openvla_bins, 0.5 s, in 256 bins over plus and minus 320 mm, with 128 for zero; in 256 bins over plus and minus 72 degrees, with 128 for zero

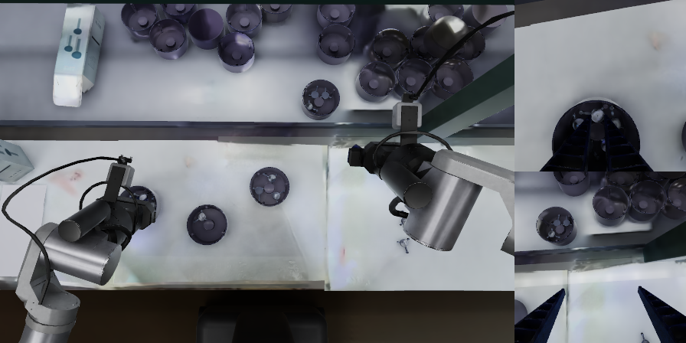R 253 -49 743, 2 -36 93, 100 4 0, 98. L -266 64 838, 8 -27 96, 98 18 -3, 19. Camera 859, 0 -16 -99

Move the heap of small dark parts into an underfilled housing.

128 128 128 128 128 128 242 150 136 104 127 130 140 16
